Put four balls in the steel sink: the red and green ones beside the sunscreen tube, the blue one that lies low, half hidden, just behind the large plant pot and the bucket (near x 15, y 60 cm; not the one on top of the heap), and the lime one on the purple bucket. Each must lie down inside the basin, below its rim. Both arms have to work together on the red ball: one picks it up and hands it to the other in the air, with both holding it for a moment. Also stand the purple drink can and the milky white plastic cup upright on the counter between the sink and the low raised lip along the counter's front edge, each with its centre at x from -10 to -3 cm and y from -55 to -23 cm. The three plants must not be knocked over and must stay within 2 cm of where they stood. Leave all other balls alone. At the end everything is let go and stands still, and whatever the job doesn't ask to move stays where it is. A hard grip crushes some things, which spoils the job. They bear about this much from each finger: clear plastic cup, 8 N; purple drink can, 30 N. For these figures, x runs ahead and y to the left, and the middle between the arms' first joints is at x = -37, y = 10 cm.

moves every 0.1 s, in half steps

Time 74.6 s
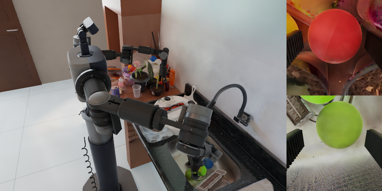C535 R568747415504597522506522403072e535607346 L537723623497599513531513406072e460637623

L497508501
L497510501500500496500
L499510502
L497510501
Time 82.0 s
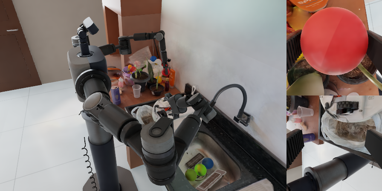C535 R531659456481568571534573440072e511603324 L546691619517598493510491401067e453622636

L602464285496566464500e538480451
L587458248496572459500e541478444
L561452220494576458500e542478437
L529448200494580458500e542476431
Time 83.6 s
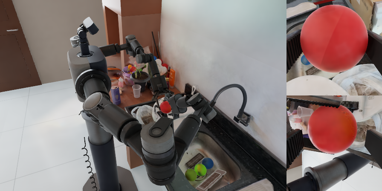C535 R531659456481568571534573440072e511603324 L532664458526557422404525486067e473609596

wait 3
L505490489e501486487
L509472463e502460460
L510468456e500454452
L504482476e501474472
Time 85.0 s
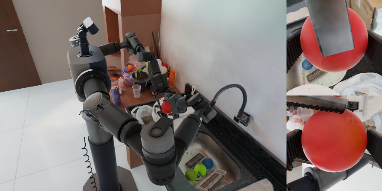C535 R531659456481568571534573440070e511603324 L532659452526558423404525486067e473602589

R502500501500500500494
R500500500500500500488
R500500500500500500494
R500500500500500500489
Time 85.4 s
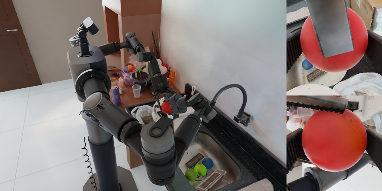C535 R531659456481568571534573440068e511603324 L533659452526558423404525486067e473602589

R500500500500500500494
R500500500501500498494
R500500500500500500494
R500500500500500500504
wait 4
L502500501500500500514
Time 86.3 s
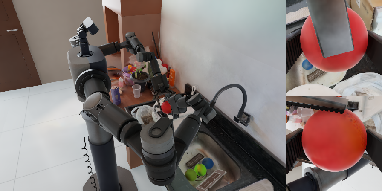C535 R531659456481567571534573440068e511603323 L533659452526558423404525486067e473602589

L502500501500500500508
L500500500500500500506
hold
hold
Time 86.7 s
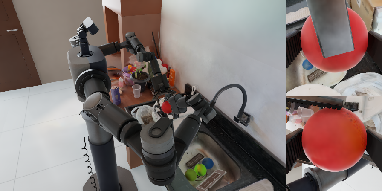C535 R531659456481567571534573441068e511603323 L533659452526558423404525486072e473602590

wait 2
L497496507
L496490516
L497486518
L497484518
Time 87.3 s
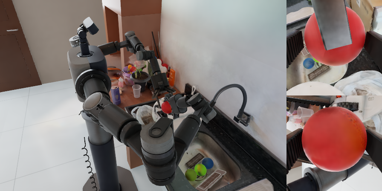C535 R531659456481567571534573441068e511603323 L532657454526558423404525486072e472601592

L495486517
L495486517
L497492512
L500496504
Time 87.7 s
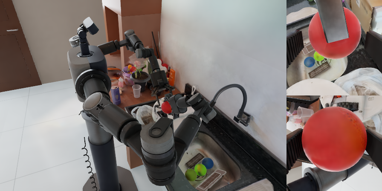C535 R531659456481567571534573441068e511603323 L531655457526558423404525486072e471599595

hold
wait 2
L497448497494504489500e493482512
L480314485481516457500e474438541
L437170480469530424500e447396569
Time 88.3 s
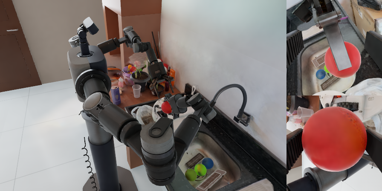C535 R531659456481567571534573441068e511603323 L527629454530544415411544491072e468592600

L448272494480520448500e460426548
L409260501478522443500e449422550
L351210498473530424500e430410557
L396308506483516452500e451440538
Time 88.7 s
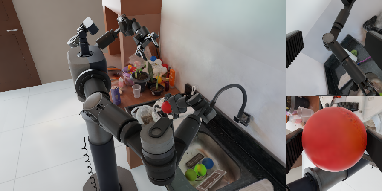C535 R531659456481567571534573441068e511603323 L506576453527515405438578494072e457576610

L435408505494508474500e472468521
L465454500497506486500e485484509
L486480503
hold
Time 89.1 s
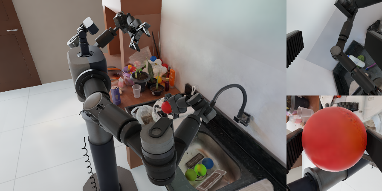C535 R531659456481567571534573441068e511603323 L499568453525511404445583495072e454572612

hold
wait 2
R504508500499500497500e504500502
R518530499496496490500e510500506
R534558497491490481500e520498515
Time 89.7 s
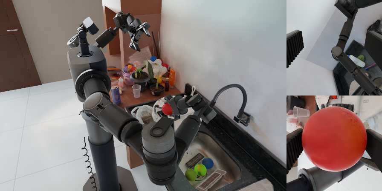C535 R534663456484570569540569440068e512603324 L499568453525511404445583495072e454572612

R546586493487486473500e529500523
R557608489484480465500e536502528
R563628483480472459500e544506536
R565640480476464455500e551510543
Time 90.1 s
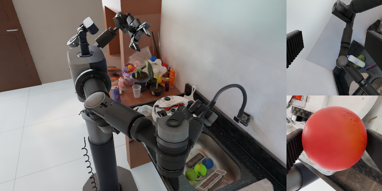C535 R547686453495581558568545443068e520604330 L499568453525511404445583495072e454572612

R561648478474456454500e555518549
R556648480474450454500e554524553
R550648480474444454500e553532555
R539644484474440454500e549538553
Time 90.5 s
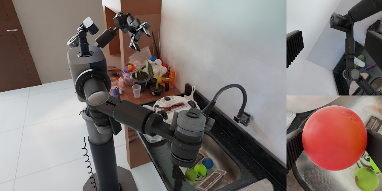C535 R561716448508590542596505471068e530609341 L499568453525511404445583495072e454572612

R530638491477438458500e545544554
R516628498479434463500e540550554
R506618500479436467500e536550550
R498604506482442471500e528550547
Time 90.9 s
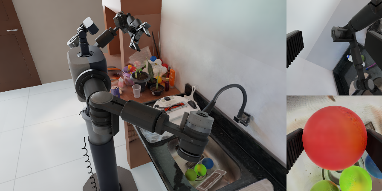C535 R566741447518592534595475520068e538618351 L499568453525511404445583495072e454572612

R491588511487448475500e522546540
R486572512490456483500e515540532
R485552509492468488500e511530524
R491530507497482492500e507518514
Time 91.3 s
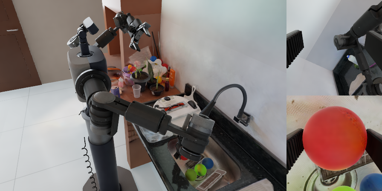C535 R565754449520592533581465547068e541625356 L499568453525511404445583495072e454572612

R494512504499494497500e502508505
R498504499
hold
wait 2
R500500500500500500514
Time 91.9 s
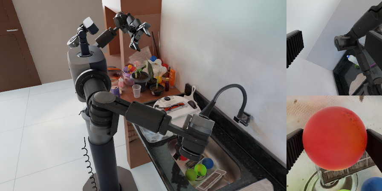C535 R565755449520592533580465549068e541626357 L499568453525511404445583495072e454572612

R500500500500500500508
R500500500500500500506
hold
hold
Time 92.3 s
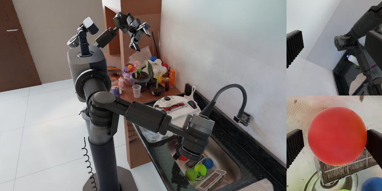C535 R565755449520592533580465549072e541626357 L499568453525511404445583495072e454572612

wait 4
R500488500
R500478500
R502472501
R502470501
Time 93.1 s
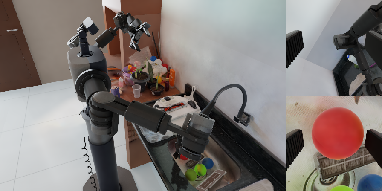C535 R564751449520592533580465549072e541624356 L499568453525511404445583495072e454572612

R502470501
R502470501
R502482501
R502492501
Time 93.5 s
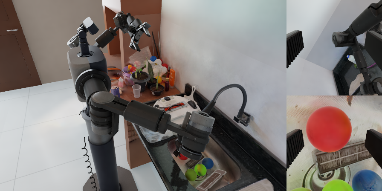C535 R564747449520592533580465549072e540621355 L499568453525511404445583495072e454572612

hold
hold
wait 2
R502494501e500496500
R502474501498502504500e500488500
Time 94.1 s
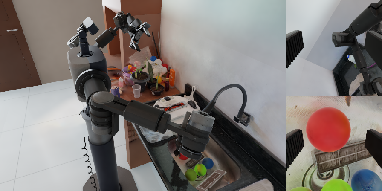C535 R565746450520592533580465549072e540621355 L499568453525511404445583495072e454572612

R502446501495506507500e497476497
R498416504494508510500e496464494
R485392509495504513500e492454492
R473372508496502516500e489448489
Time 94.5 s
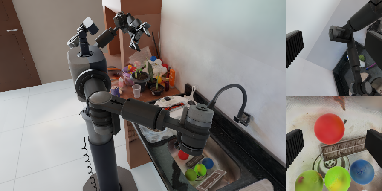C535 R561728449511596527585477547072e539613353 L499568453525511404445583495072e454572612

R452356506494498519500e486444487
R432344502496490520500e482442486
R415340497498484521500e479442483
R407342485496482520500e477446482
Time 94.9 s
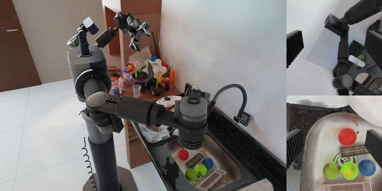C535 R543697447492597522584494555072e535602350 L499568453525511404445583495072e454572612

R405352478497478518500e478452484
R409370473498476514500e478458484
R422392469498478510500e479466487
R440420473497482507500e484474491
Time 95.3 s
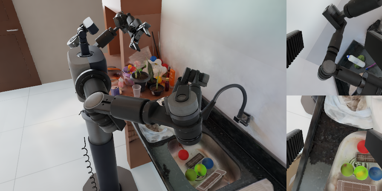C535 R525672441478596516574505567072e532594348 L499568453525511404445583495072e454572612

R466454483498490504500e492486494
R490482494e495494496
R500496500
hold
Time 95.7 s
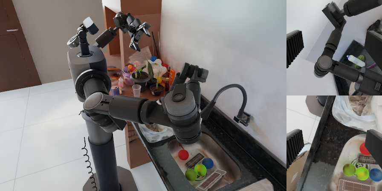C535 R522668440477596516572506570072e531593348 L499568453525511404445583495072e454572612

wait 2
R505504515e507502509
R518516560506498500500e529510540
R530534623514496504500e555526582
R530558682520496509500e574550622
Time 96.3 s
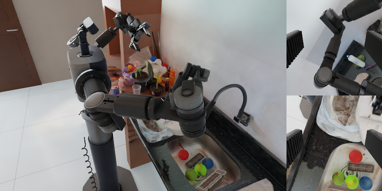C535 R527673458476594523571501570072e538597360 L499568453525511404445583495072e454572612

R514582729525496513500e579580657
R487600763530498517500e571616682
R450610783534500523500e547648693
R414614783534502527500e514668693
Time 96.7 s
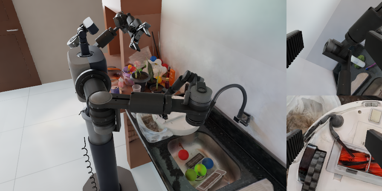C535 R526692513466583545572492569072e549620394 L499568453525511404445583495072e454572612

R388606765533504531500e480674682
R373590735530508532500e450666659
R376572691523510529500e435642629
R394550638516508524500e438606595
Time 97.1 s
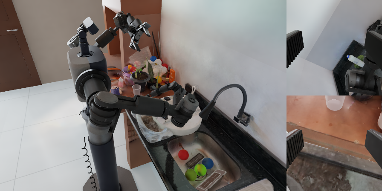C535 R504708558456564562578494562072e542649423 L499568453525511404445583495072e454572612

R431526582510506517500e457562556
R468510530503502508500e483524521
R491504507
hold
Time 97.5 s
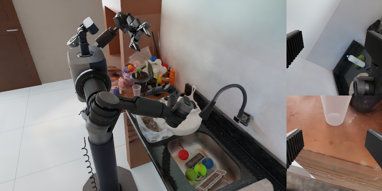C535 R498711565454560565579496561072e537657429 L499568453525511404445583495072e454572612

hold
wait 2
R475510533504504506500e481522520
R430526594510512517500e438566559
R408530605511514520500e422576567
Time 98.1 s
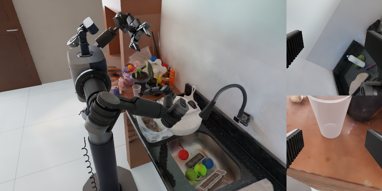C535 R491714577454554570583498556072e531662435 L499568453525511404445583495072e454572612

R438514554505506513500e455544535
R476502511
hold
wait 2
R499506508
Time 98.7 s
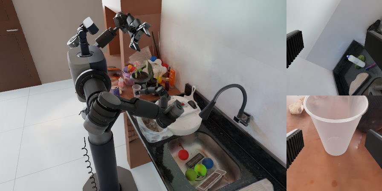C535 R486715581453551572584500554072e526667439 L499568453525511404445583495072e454572612

R496514516
R490514520
R486514518
R485512520
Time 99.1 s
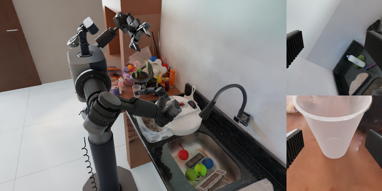C535 R484718585453551572584500554072e523668443 L499568453525511404445583495072e454572612

R485512520
R485512520
R485514520
R487512516
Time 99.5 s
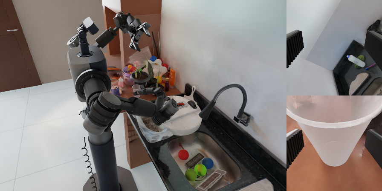C535 R482721588453551572584500555072e519669446 L499568453525511404445583495072e454572612

R487510514
R494504508502500501495
R497500503502500501495
R499502502500500500495
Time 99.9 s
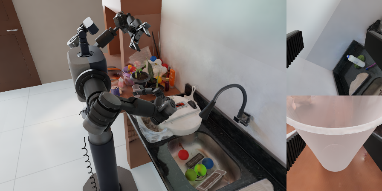C535 R481722590453551572584500555068e518670448 L499568453525511404445583495072e454572612

R500502500500500500495
R500500500500500500495
R500500500500500500495
hold
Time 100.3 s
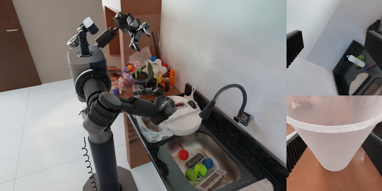C535 R481722590453551572584500555064e518670448 L499568453525511404445583495072e454572612

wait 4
R498494490
R496488483
R498484480
R499484478
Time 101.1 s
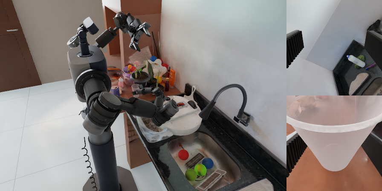C535 R479719587453550572584501555064e520670445 L499568453525511404445583495072e454572612

R501482483
R502478490
R502474494
R504474495
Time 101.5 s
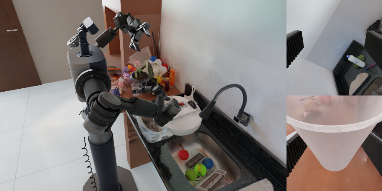C535 R479714585453550572584500555064e523667443 L499568453525511404445583495072e454572612

R504474495
R503474497
R503484499
R501496498
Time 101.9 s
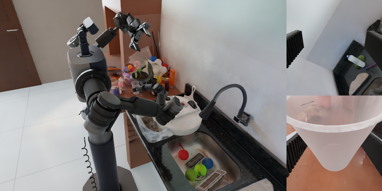C535 R480710585453550573584500554064e526665442 L499568453525511404445583495072e454572612

hold
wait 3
R508498492501498498500e507496494
R529488467500494496500e521490476
R558474433499490493500e541480450
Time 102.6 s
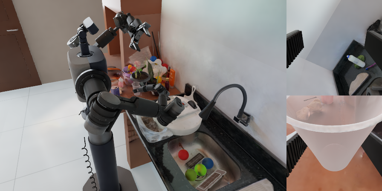C535 R483709579451552570582499558064e529663438 L499568453525511404445583495072e454572612

R588456400500484489500e558468425
R603438368502478486500e568454401
R611416340503476482500e570442380
R609400314504474480500e564432362
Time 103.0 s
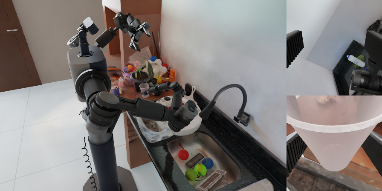C535 R498697555445556562571491570064e540656421 L499568453525511404445583495072e454572612

R598386292506470476500e553422349
R583380277507466473500e538416342
R564382271508464471500e520414344
R544392271507466473500e502418347
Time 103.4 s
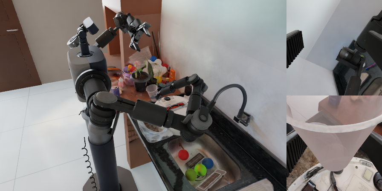C535 R513671503440564547543475587064e548638388 L499568453525511404445583495072e454572612

R524406282505468472500e487426356
R511424303503472473500e477438375
R502440336500476478500e472450397
R499460378500482485500e473462424
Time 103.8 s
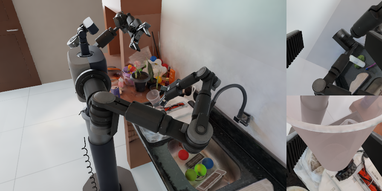C535 R514656465442573536518469593064e544626365 L499568453525511404445583495072e454572612

R500476428500490489500e483478454
R501492472e491492479
R500498496
hold
